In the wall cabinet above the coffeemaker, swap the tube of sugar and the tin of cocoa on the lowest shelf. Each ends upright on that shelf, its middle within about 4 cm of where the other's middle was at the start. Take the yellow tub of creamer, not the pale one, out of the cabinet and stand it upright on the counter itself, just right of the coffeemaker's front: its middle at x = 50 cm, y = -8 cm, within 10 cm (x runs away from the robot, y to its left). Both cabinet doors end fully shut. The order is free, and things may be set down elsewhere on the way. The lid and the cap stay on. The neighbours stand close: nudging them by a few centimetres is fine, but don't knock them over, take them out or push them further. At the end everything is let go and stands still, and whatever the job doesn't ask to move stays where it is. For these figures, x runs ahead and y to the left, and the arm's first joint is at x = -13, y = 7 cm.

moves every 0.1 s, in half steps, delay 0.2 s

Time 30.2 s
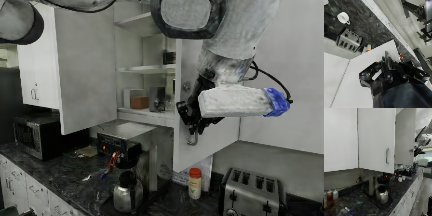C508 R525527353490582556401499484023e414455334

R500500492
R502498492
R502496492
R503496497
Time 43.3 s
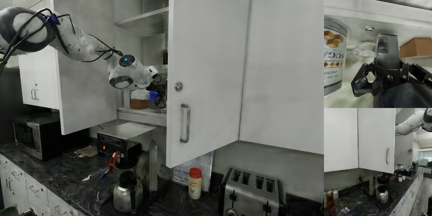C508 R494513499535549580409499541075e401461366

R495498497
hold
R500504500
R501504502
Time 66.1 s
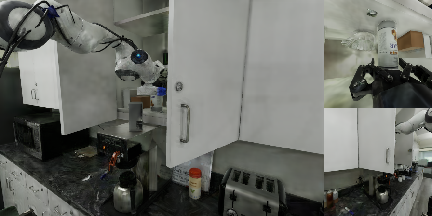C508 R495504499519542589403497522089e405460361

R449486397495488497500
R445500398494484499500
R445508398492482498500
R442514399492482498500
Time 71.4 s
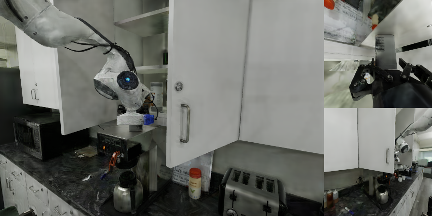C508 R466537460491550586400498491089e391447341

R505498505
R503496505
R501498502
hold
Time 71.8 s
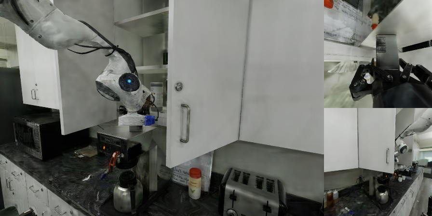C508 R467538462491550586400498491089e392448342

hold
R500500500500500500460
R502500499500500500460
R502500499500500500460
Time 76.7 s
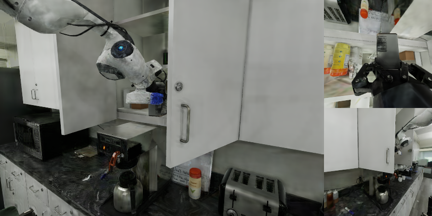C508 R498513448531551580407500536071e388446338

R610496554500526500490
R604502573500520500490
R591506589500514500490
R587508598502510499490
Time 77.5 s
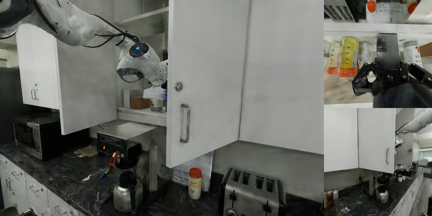C508 R519511461542551575413498550071e403454350

R554514557501506496490
R548516549503506497490
R543516544503506497490
R538514536503506497490
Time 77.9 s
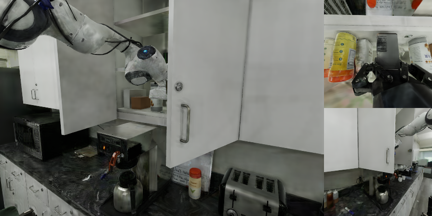C508 R525512468543552574414498551071e408459356

R532516529501506496490
R526520521501506496490
R523522516501506496490
R519526513501506496490
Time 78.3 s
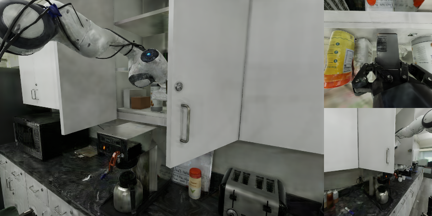C508 R528513472543551574414498551071e411462359

R519524513501504496490
R517518515
R515512514503504497490
R515506514503504495490
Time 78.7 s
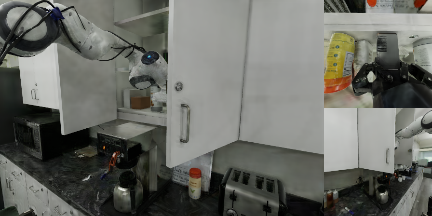C508 R528516472543552574414498552071e411463360

R515504514503504495490
R515506514503504495490
R514506512
R513506507
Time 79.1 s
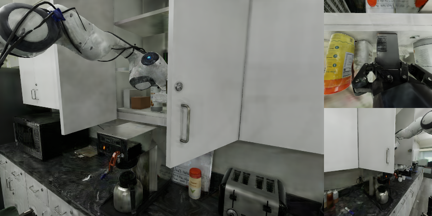C508 R529516473544551574415498552071e412464360

R510504502
R504502499
hold
R499502498
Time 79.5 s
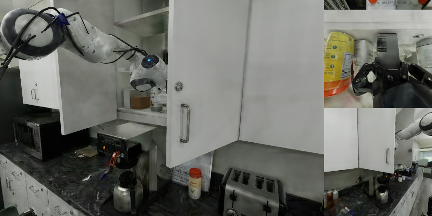C508 R530517475546550574415499553071e413465362

R496502499
R496502499
R496502499
R496502499
R496502499
R496502499
R496502499
R496502499500500502518
R496502499500500502518
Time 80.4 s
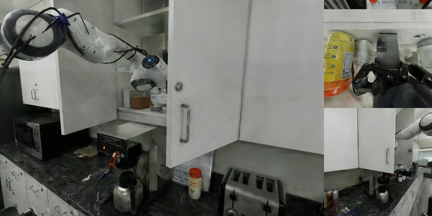C508 R531517474546549574415499553071e413465362

R496502499500500502518
R496502499500500502512
R496502499
R496502499
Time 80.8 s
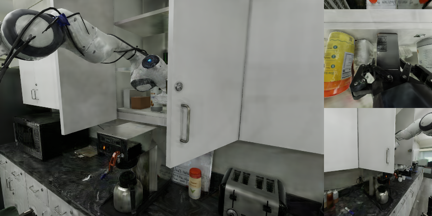C508 R531517474546549574415499553087e413465362

R496502499
R497502497
R497502497
R497502497
R497502497
R497502497
R487490478
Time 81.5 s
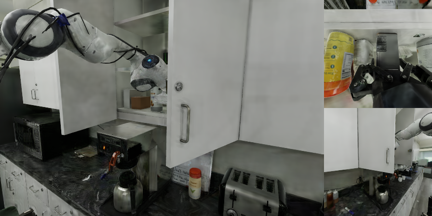C508 R531517475546549574415499553089e413465362

R475478461
R465466442
R458456430
R460452420
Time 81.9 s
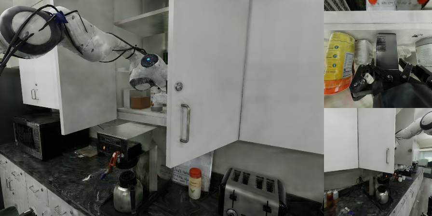C508 R529516473546550574416499554089e412463360

R463454417498500500500
R487462419498506500500
R509470420498512500500
R536480429498518500500
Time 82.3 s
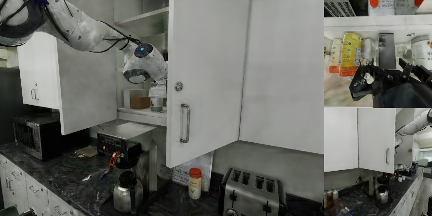C508 R526508463547550573417498555089e406457353

R557486436498522500500
R570490443498526500500
R574490450499526498500
R557494471499520498500
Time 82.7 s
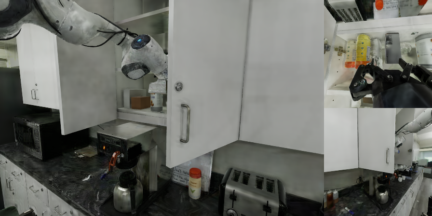C508 R530504451553550568422498562089e403453349

R554494480499518496500
R553494486499516496500
R556492489499516494500
R553492493499514494500
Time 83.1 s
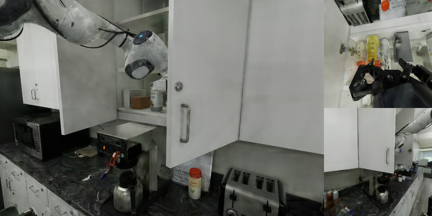C508 R537502444559551563428497570089e404454349

R550492498499512494500
R545492501499510494500
R542492504499508494500
R542492506499508494500
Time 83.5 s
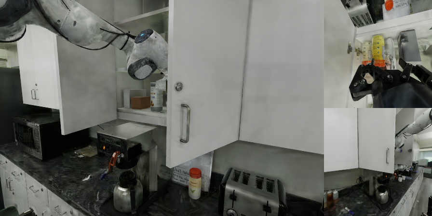C508 R541502440562552559433497574089e404454350

R542492506499508494500
R540492506499508494500
R537492509499506494500
R532494512499504494500
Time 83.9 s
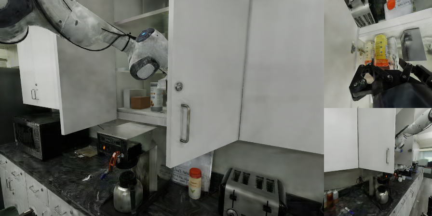C508 R544501438564552556435497576089e405455350

R527494515500502492500
R525496516499502494500
R523496516499502494500
R523496516499502494500
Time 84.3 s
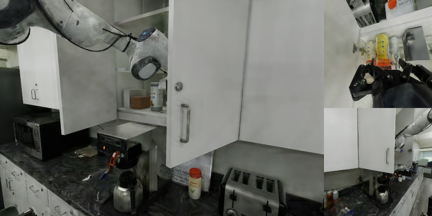C508 R545501437565552555437497577089e405455351

R523496516500502492500
R521496515499502494500
R516500512
R508500508
R504498501
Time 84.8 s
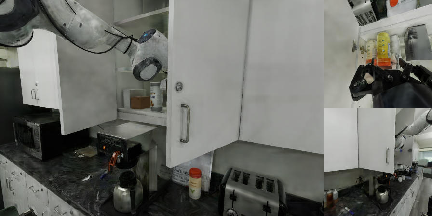C508 R548500439567551555437498578089e407456352

R500496498
R497496495
R497498495
R495500497
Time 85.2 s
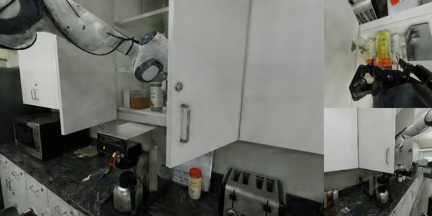C508 R549500440567550555437499578089e408458353

R494500499
R494500499
R494500499
R494502499
R495502497
R510514511500498502489
R525528523500498502489
R543540535500498502492
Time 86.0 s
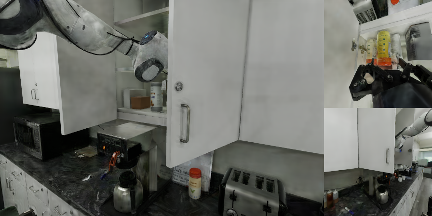C508 R549500440567550555437499578088e408458354

R558548547
R568548552
R570544550
R562534542
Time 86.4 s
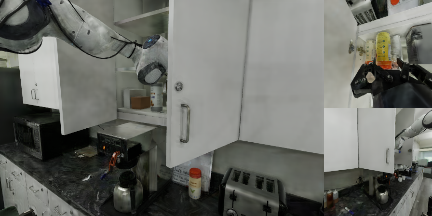C508 R552505443567551554437499578078e411461356

R557526537
R550520531
R545516528
R536512521
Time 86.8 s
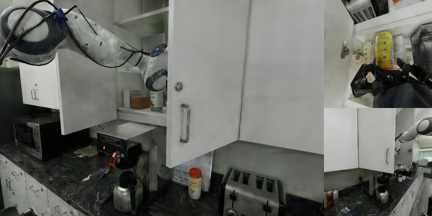C508 R558510448567551554437500578078e417468361

R529508515
R522506510
R519504507
R516504504
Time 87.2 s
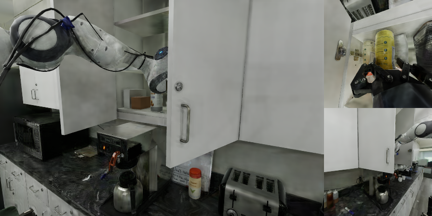C508 R561511451567551554437499578078e419471363

R516504504
R514506501
R510504502
R505504503
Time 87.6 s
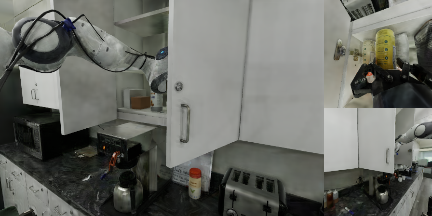C508 R562511451567551555437499578078e420472364

R499500504500500500460
R497498503500500500460
R495498503500500500460
R496498501500500500460
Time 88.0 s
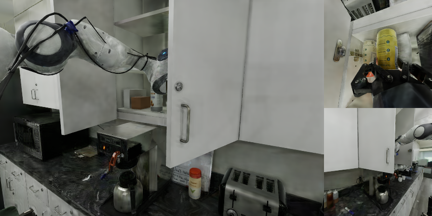C508 R563512451567551555437499578073e421474364

R496498501500500500460
R496498501500500500460
R496498501
R496498499
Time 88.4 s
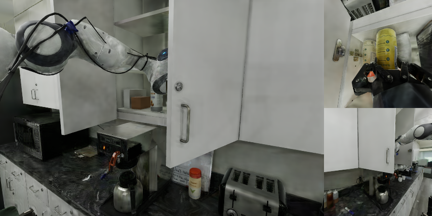C508 R563512451567551555437499578070e421474364

R496498499
R496498499
R494484499
R491468496
R491468496
R493470494
R496470493
R496470493
R496470493
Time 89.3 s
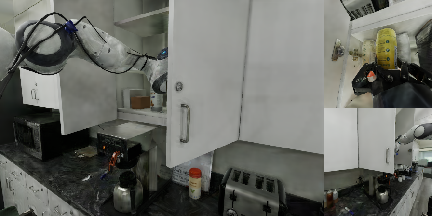C508 R563512452566551555437499578070e421474364

R496470491
R496474493
R496482493
R498494493
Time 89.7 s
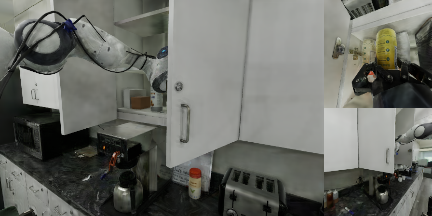C508 R563510452567551555437499578070e421473364

R499504496
R499510496
R500510498
R500504500
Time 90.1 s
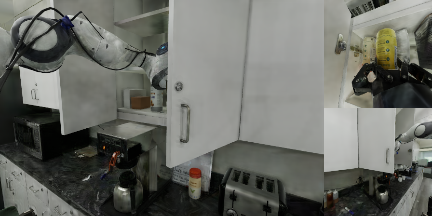C508 R562507451567551555437499578070e420472363

hold
R501496502
R501496502
R502496500
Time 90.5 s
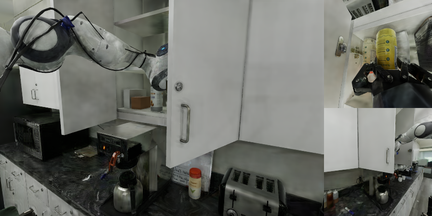C508 R562509451566551555437499578070e420472363

R502496500
R502496500
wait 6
R481500485
R461502468
R436502451
R416502440
R398498444501490502490
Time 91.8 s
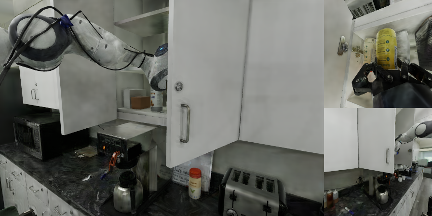C508 R561508449568550554438500578070e419470362

R387496449499486504490
R381492466499480504490
R379490480497476503490
R378494493498472501490
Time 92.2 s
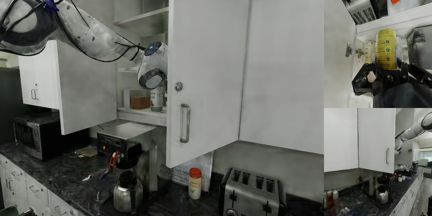C508 R550507444566549557436499576070e412461355

R380500501498470501490
R392524496498470501490
R404544489500474502490
R430566476500480502490
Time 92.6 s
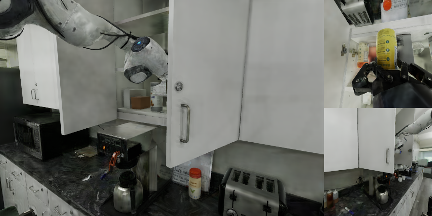C508 R535506444559549564427499568070e405454347

R452580470500484502490
R471586468500490502490
R481584469501492502490
R488582472504494501490
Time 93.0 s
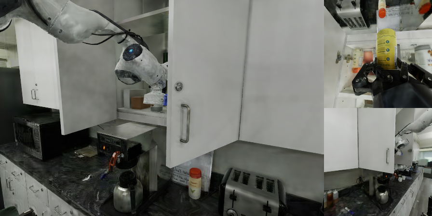C508 R525516441554551567422500562070e401451344

R493580478504494499490
R498582481506494499490
R502584484506494499490
R508584485506496499490
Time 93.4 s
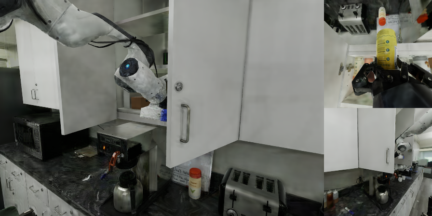C508 R522530435553552567421500562070e403451343

R512584486507496498490
R515584489507496498490
R516584492507496498490
R518584494507498498490
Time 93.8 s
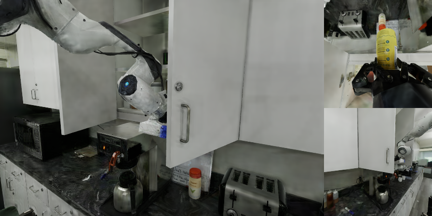C508 R521544432551553568420500560070e407454344

R519584497507498498490
R520584501507498496490
R522584503507498496490
R525586506507498496490
